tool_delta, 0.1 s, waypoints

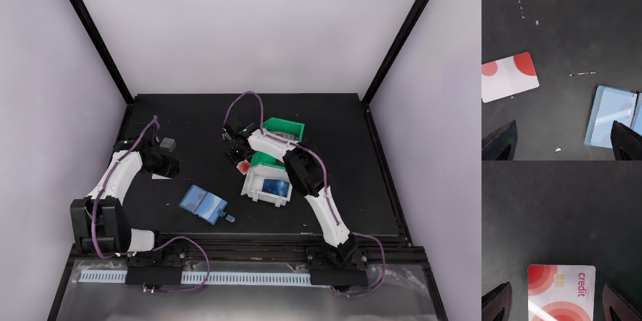R -27 935 575, -19 95 24, 79 0 62, 62. L -278 839 469, 19 94 28, 95 -10 -30, 66. Camera 965, -1 86 51, 100 2 0

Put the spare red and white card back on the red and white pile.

R497501508500499501501 L500500500499500501499
